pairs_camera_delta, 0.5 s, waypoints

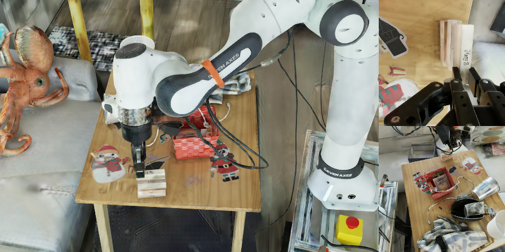R -126 117 1265, 1 83 56, 10 56 -82, 16. Camera 1066, 0 -72 -70

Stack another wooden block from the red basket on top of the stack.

position x=+1 y=+5 z=+5 rotation rx=+0.7 ry=+1.1 rz=-1.1 grip=-16
